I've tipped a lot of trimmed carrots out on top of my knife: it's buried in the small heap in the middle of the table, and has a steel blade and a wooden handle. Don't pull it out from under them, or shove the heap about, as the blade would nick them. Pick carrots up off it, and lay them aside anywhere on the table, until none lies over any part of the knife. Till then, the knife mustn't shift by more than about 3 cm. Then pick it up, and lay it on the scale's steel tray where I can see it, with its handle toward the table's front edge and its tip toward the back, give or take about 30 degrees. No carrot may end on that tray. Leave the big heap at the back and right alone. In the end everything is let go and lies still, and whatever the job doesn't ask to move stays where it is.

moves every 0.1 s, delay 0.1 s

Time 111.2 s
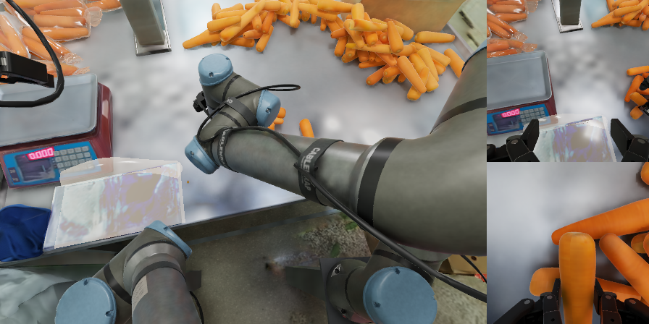C567 R487677342504600495575500567040 L405582323497588547600501504087

hold
hold
hold
hold
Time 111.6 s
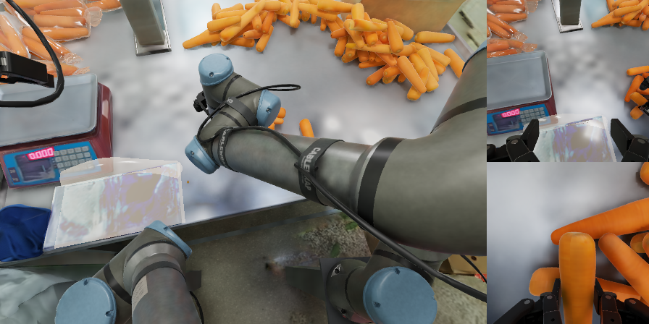C567 R487677342504600495575500566040 L405582323497588547600501504087

R500491499
R500482499
R499459500
R498442501
R505432508503507502490
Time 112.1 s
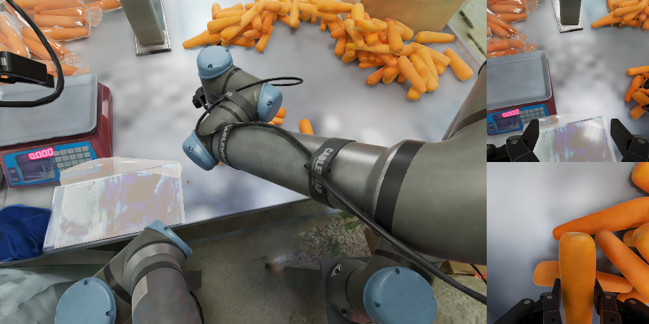C567 R487669341505600495575500566040 L405582323497588547600501504087

R511434514505515503490
R521440524506519504490
R525443529506517504490
R529447533505514503490
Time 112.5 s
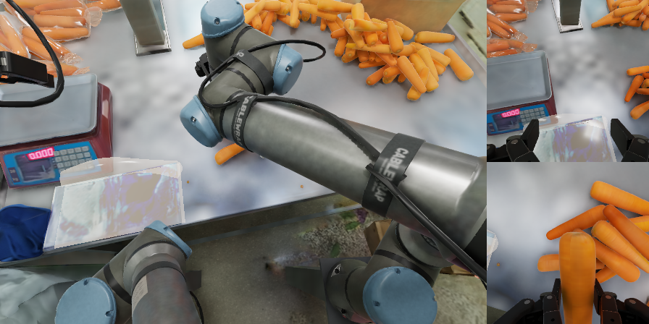C567 R492646347501600500585499553040 L405582323497588547600501504087

R529446533505513503490
R522458526504510502490
R517469518504509502490
R507485508502505501490
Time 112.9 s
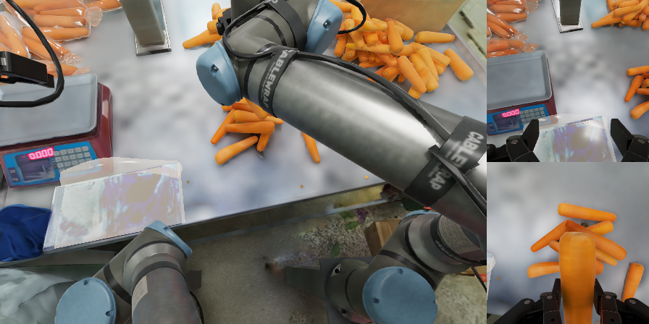C567 R502630357499600506592498539040 L405582323497588547600501504087

R503492504501503501490
R499498501
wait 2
R503505508
R511523529500502501490
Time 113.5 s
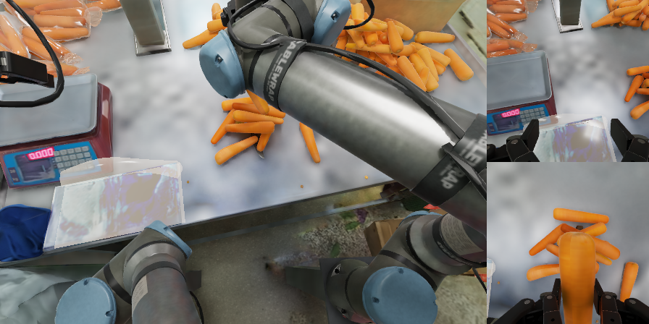C567 R503627359499600507593499536040 L405582323497588547600501504087

R527549557501505501490
R545573579502507502490
R564588586503508502490
R578596582502508501490
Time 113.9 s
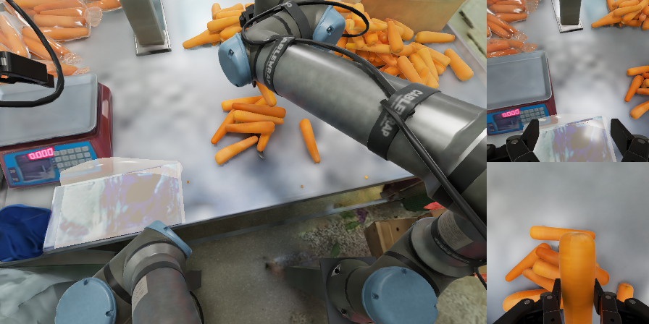C567 R515645380497600509595500530040 L405582323497588547600501504087

R583593568502508501490
R574578550502506500490
R552551529502504501490
R524524512
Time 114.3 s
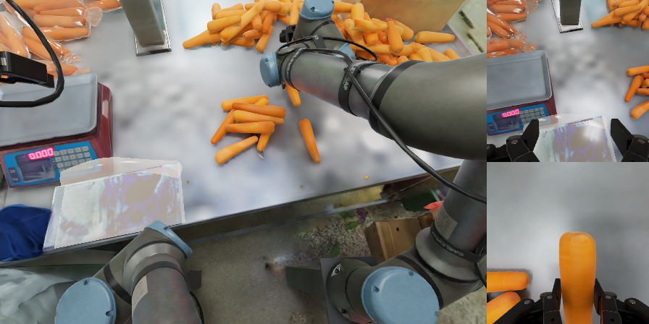C567 R542676403497599513598500521040 L405582323497588547600501504087

R507506503
hold
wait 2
R499506499
R499512499
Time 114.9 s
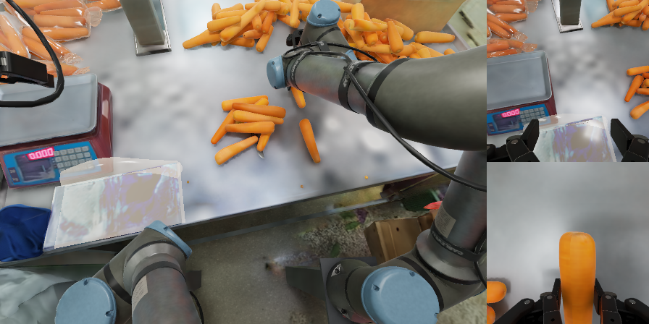C567 R546680404497599513598500520040 L405582323497588547600501504087

R499517499
R500516499499500499490
R500511499499500499525
R500506500500500499525
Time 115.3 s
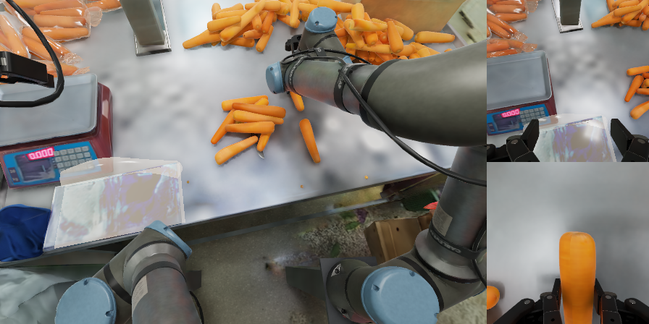C567 R546685404498599512598500521040 L405582323497588547600501504087

R500500500500500500525
R500496500500500500521
R500477499500500500508
R500459501
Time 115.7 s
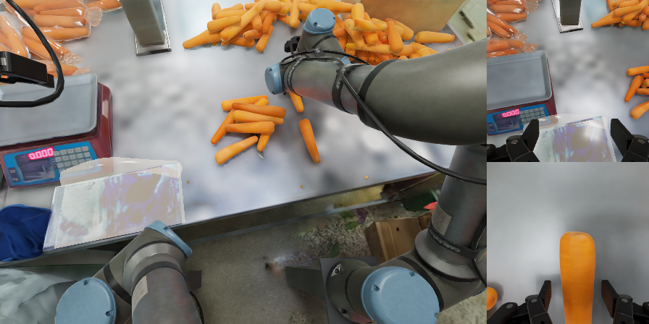C567 R546685404498599512598500521065 L405582323497588547600501504087

R494441495498492502500
R489437488494485504500
R490457489495487503500
R497481496498495502500
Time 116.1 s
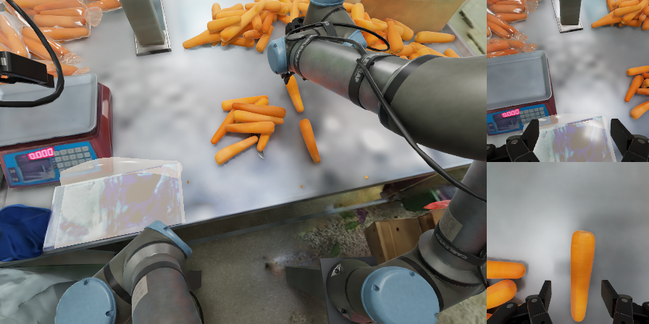C567 R544666402494600508595503531065 L405582323497588547600501504087

hold
hold
R500500499500498500500
R497501497498495499500
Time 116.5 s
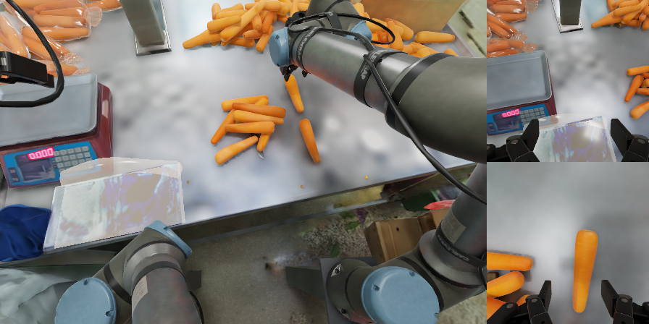C567 R543664401493600507594504533065 L405582323497588547600501504087

R494502495496490499500
R490503492494485500500
R488504489492479501500
R486504486490476502500
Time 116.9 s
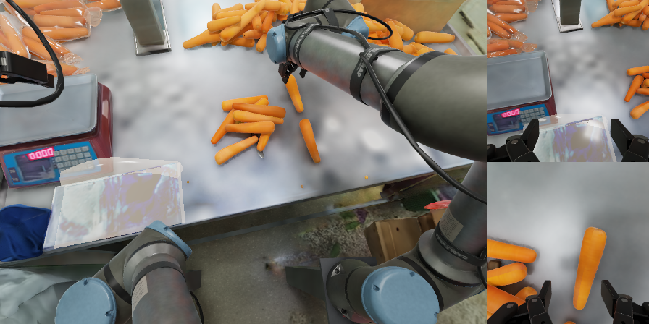C567 R541665399493600500589506546065 L405582323497588547600501504087

R484503485489473502500
R483502483488472504500
R482500481488470505500
R483499480487470507500
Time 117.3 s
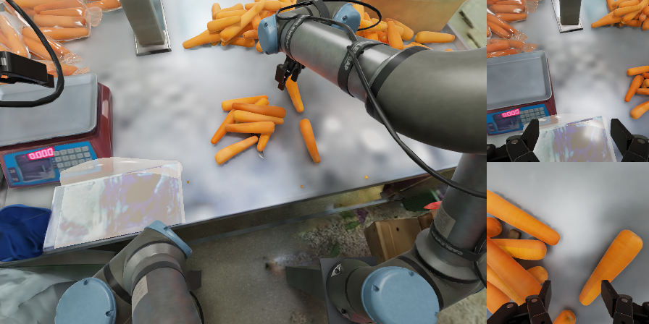C567 R536666393492598484568517571065 L405582323497588547600501504087

R483497480488470508500
R484496480488472509500
R485495481488475509500
R487494482489477509500
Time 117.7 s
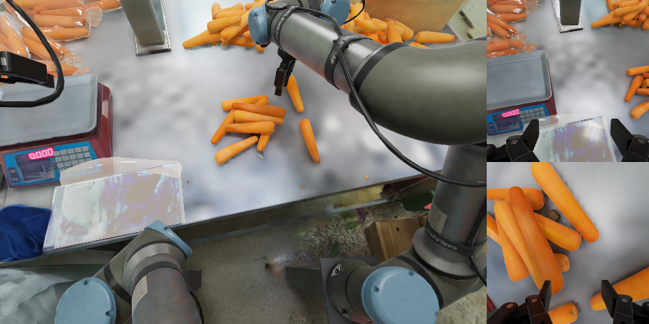C567 R530664386491594466536535586065 L405582323497588547600501504087

R488494484490480509500
R490494486492484508500
R492496490494488506500
R496497494497493504500
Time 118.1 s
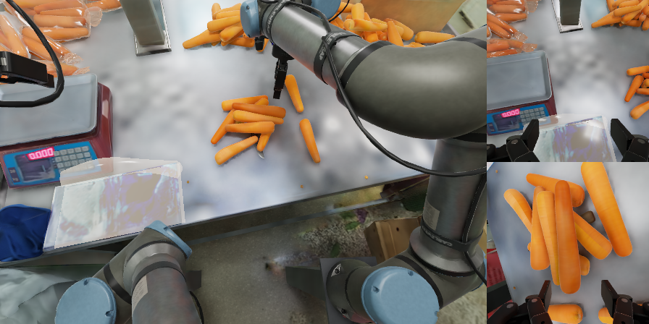C567 R526662381491588453511548587065 L405582323497588547600501504087

R498499498499497502500
hold
hold
hold
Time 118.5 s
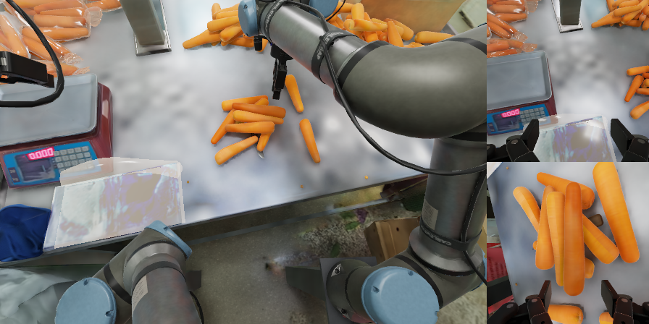C567 R525662380491587451506550587065 L405582323497588547600501504087

hold
R500505497
R499510494
R499515491499500500500
R498513492
R499508495
R498509494
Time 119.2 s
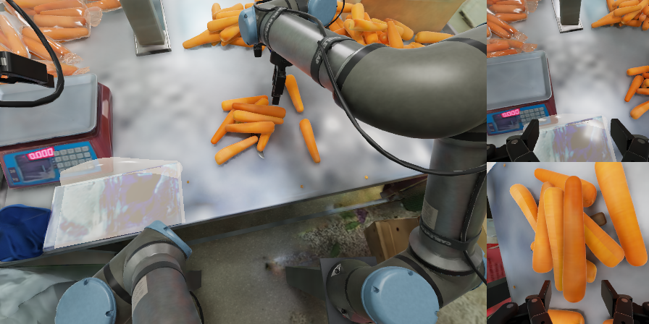C567 R525667377491586450506550586065 L405582323497588547600501504087

R498510493
R498514491
R498513492
R498513492
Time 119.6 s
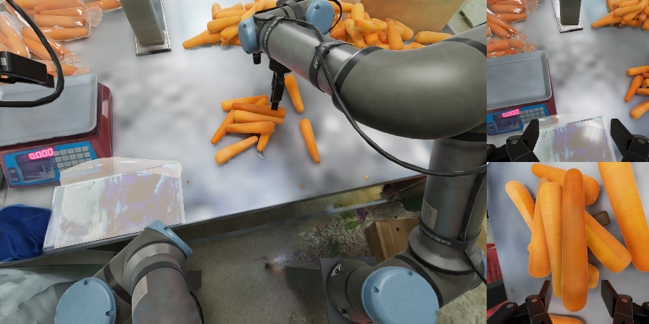C567 R524671375491586450506550586065 L405582323497588547600501504087

R498510493
R499506495
R499503497
R499501498500499500460
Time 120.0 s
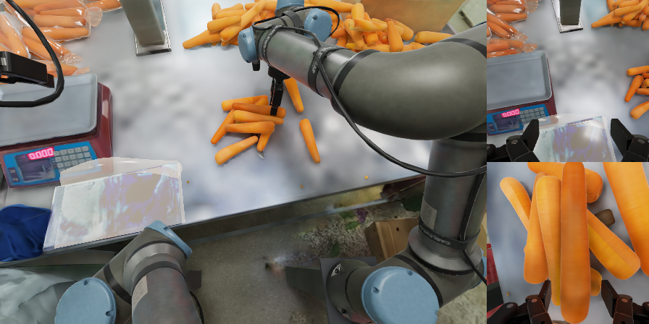C567 R524675373491586450506550586065 L405582323497588547600501504087

R499500499500499500460
R499499499500499500460
R499500500500500500460
R499500500500500500464
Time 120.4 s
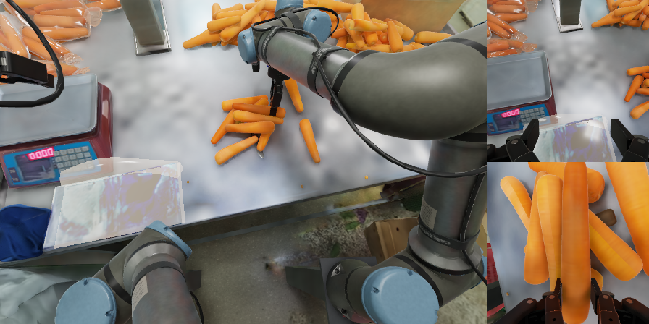C567 R524675372491586450505551586036 L405582323497588547600501504087

R499500500500500500464
R500500500500500500464
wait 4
R500491500
R500482500
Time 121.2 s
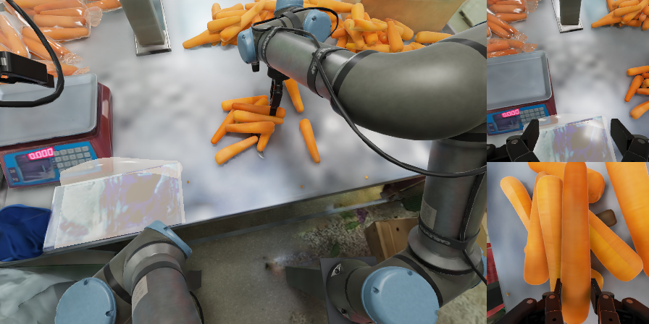C567 R524675372491586450505551586036 L405582323497588547600501504087

R500458500
R500442501
R508432505503508498490
R517435508505515494490
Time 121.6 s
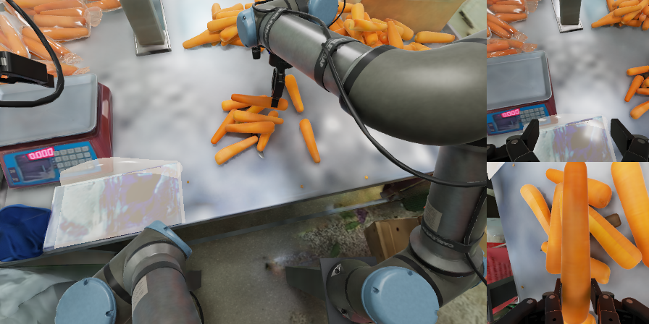C567 R524660372491586450506551586036 L405582323497588547600501504087

R530440513506521492490
R536444516505521492490
R535454516505521492490
R531460514506521492490
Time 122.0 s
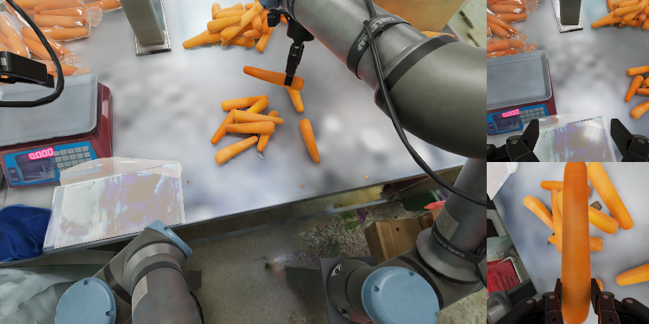C567 R534639377488590458531544584036 L405582323497588547600501504087

R517477508504513494490
R508489503502505498490
hold
hold
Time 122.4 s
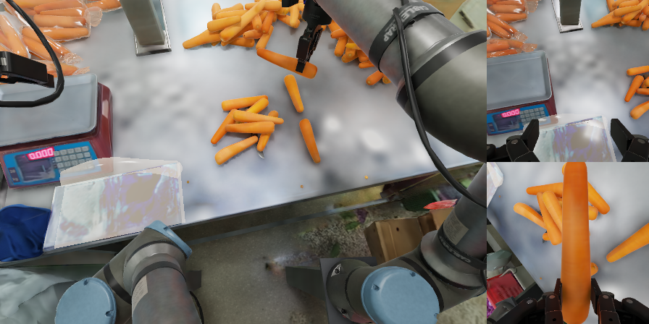C567 R540631379488592463546538581036 L405582323497588547600501504087

hold
hold
R502503501500502499490
R506513506501506497490
R512527512503512494490
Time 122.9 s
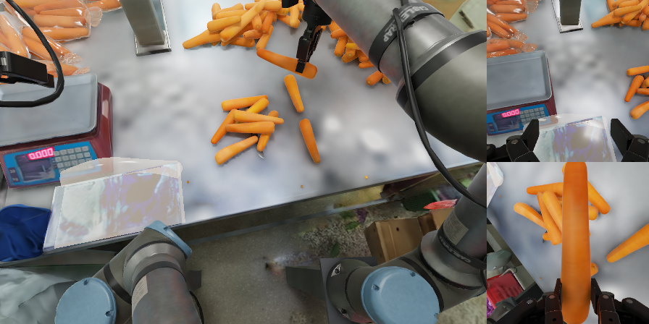C567 R540632380488592464547537580036 L405582323497588547600501504087

R519541516505518491490
R525551518506523488490
R529557518507526487490
R533560518507529487490
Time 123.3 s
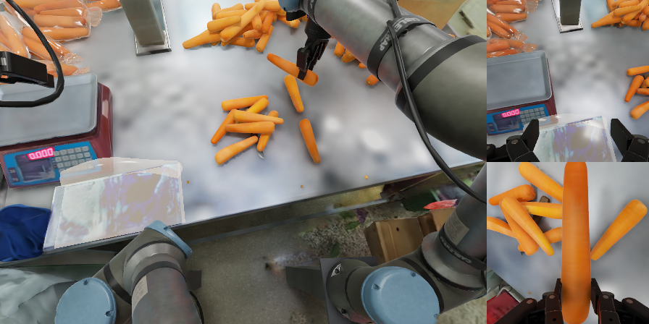C567 R547646385492596472568526569036 L405582323497588547600501504087

R534558514508530488490
R535555511508530489490
R533549507508527490490
R529541505507523492490
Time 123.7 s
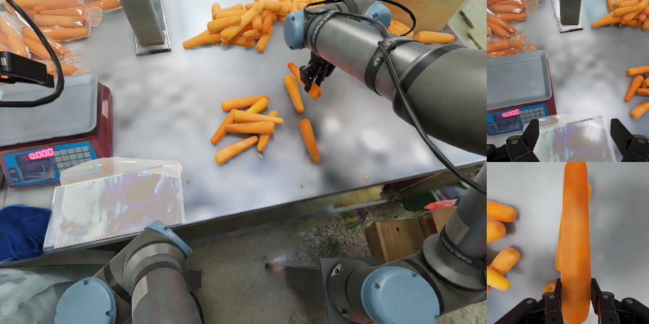C567 R559667390498599483591509541036 L405582323497588547600501504087

R523531502506518494490
R515520501504512497490
R507509500501506499490
R503503500
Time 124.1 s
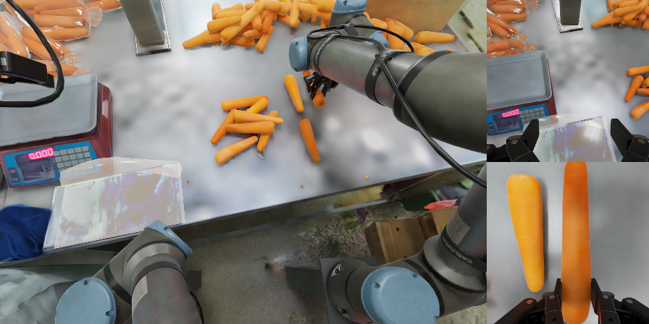C567 R566677391502599490598500521036 L405582323497588547600501504087

hold
hold
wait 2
R500506501
R500512501
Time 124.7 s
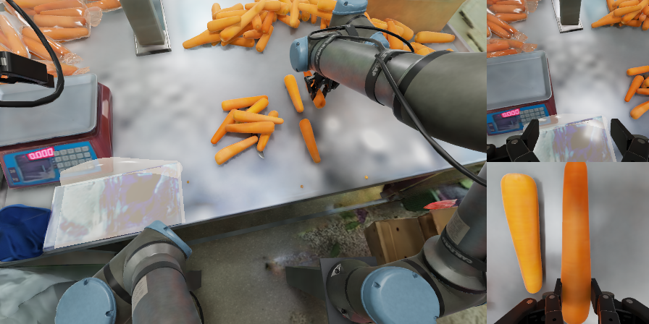C567 R567677391502599490598500520036 L405582323497588547600501504087

R500517501501499499490
R501516499
R500511499500499499527
R500506500500500500527
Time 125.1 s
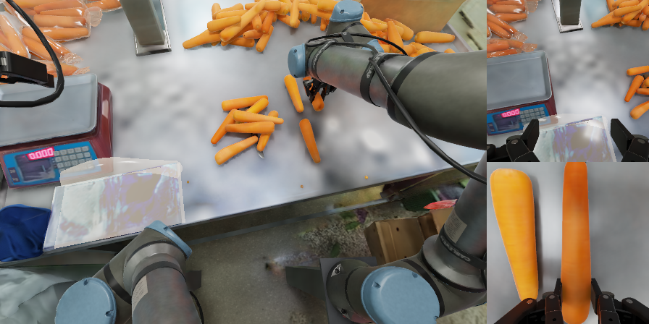C567 R567682391503600490598499521036 L405582323497588547600501504087

R500500500500500500527
R499496500500500500521
R500477499499500500509
R499459500
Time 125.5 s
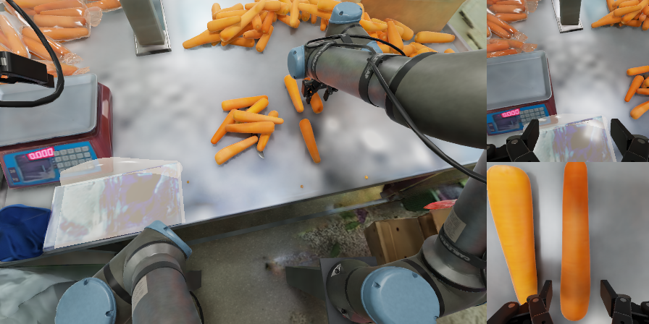C567 R567682391503599490598499521063 L405582323497588547600501504087

R490441498500492502500
R482438494499484504500
R478451494498478506500
R480467494498478506500
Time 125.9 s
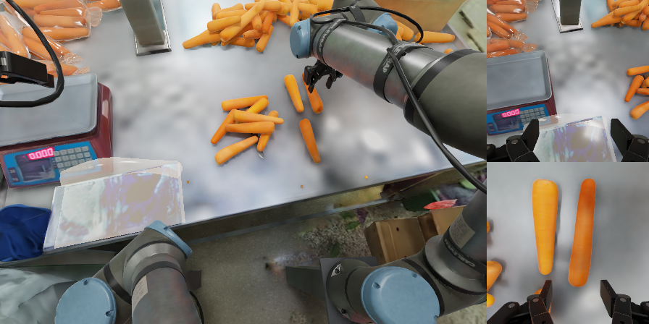C567 R563664390501599489595502533063 L405582323497588547600501504087

R489486497499486504500
R494492498500494502500
R500498500
hold
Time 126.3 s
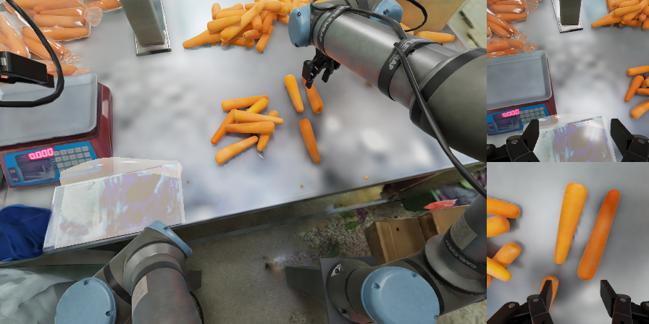C567 R559658389498599488588507547063 L405582323497588547600501504087

hold
R492499499500496500500
R473500497499488502500
R446502492497476505500
R422503486496465508500
R406504478495458510500
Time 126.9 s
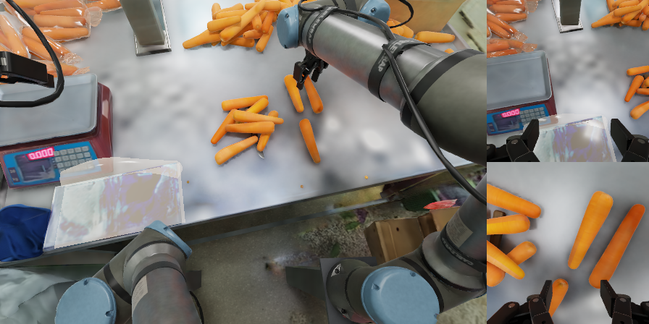C567 R547658387497599486577511562063 L405582323497588547600501504087

R400504471495454511500
R403504466495455512500
R414504465496459511500
R432503468496468509500
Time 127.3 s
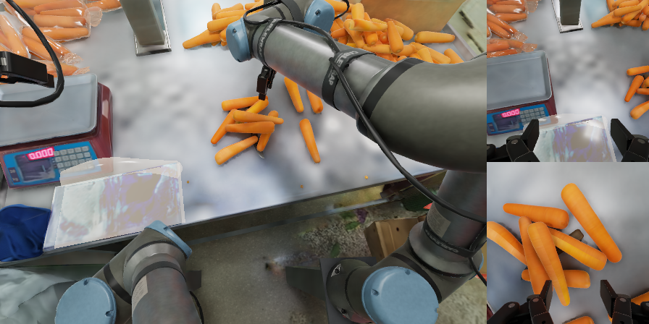C567 R512659378493597477530524592063 L405582323497588547600501504087

R456502478497479505500
R481501489498491502500
R495501497
hold
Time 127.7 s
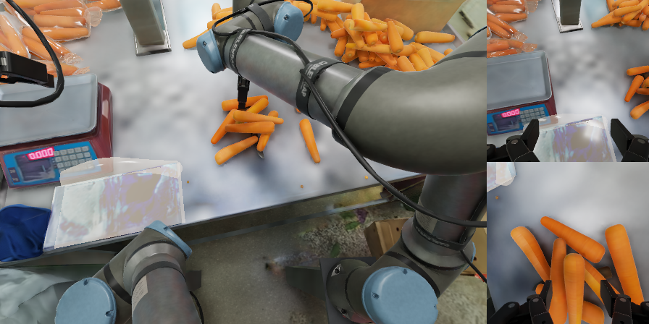C567 R498659371493596473506528596063 L405582323497588547600501504087

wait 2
R500507498
R500513497
R500517496
R500517496501499500500
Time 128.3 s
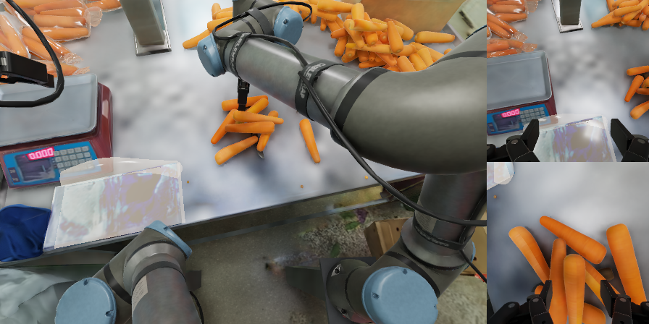C567 R498662370493596473506528596063 L405582323497588547600501504087

R500511496
R500511496
R499511497
R499515496
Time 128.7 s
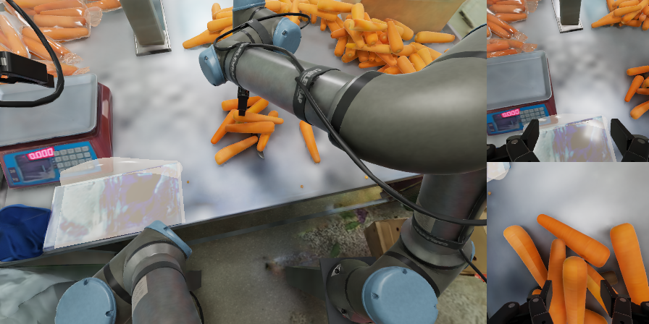C567 R498667369493596473505527596063 L405582323497588547600501504087

R499517495
R499517495
R498515496
R499510497
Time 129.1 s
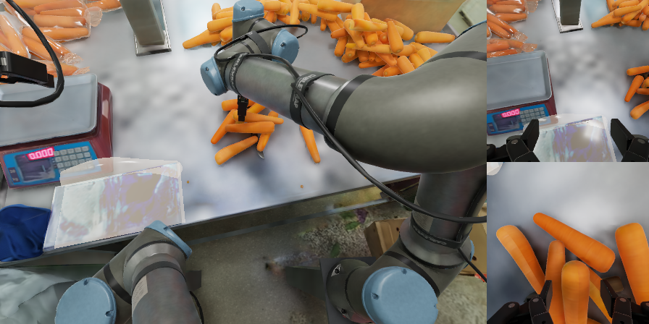C567 R497672367493596473505527596063 L405582323497588547600501504087

R499506498
R500503499500500500460
R499502500500500500460
R500501500500500500460
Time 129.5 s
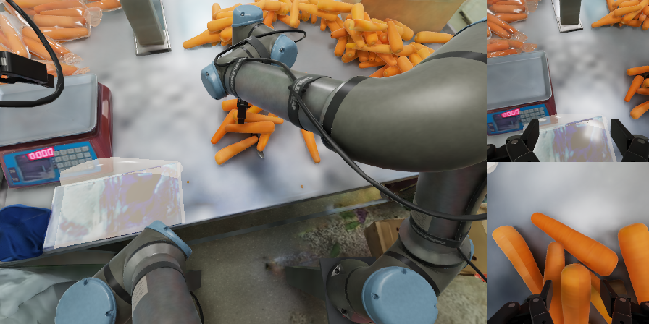C567 R497674367493596473505527596055 L405582323497588547600501504087

R500500500500500500460
R500500500500500500460
R500500500500500500460
R500500500500500500460
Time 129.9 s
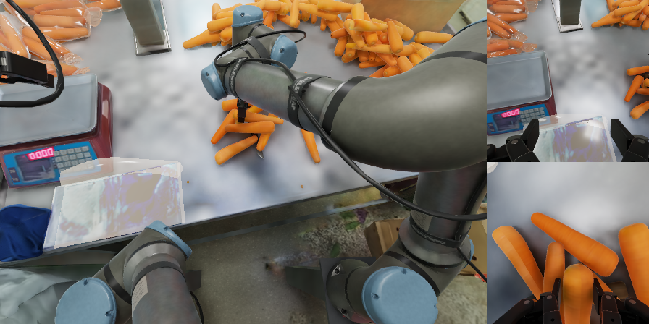C567 R497674367493596473505527596040 L405582323497588547600501504087

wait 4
R500491500
R500482500
R500458500
R499442501
